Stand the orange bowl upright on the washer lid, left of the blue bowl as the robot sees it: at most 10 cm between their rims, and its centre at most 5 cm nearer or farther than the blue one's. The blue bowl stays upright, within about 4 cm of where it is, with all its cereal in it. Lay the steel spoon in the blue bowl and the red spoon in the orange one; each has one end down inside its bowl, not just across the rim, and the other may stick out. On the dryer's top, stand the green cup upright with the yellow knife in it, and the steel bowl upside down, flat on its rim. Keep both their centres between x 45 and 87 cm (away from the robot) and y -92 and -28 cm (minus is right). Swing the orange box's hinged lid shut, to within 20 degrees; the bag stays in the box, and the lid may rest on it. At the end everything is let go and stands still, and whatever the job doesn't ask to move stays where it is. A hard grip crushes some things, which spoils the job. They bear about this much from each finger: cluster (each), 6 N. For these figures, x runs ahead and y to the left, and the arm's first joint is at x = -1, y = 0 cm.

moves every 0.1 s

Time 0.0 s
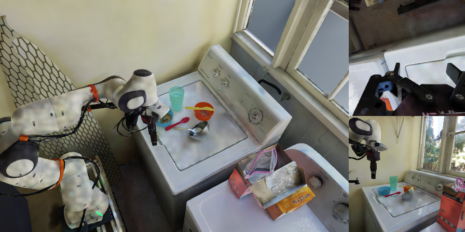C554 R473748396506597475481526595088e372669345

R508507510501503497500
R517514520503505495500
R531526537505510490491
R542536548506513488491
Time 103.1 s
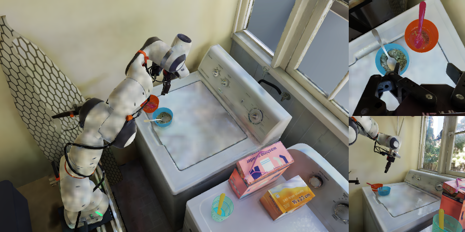C554 R482750478469595501504500600088e437685377

done
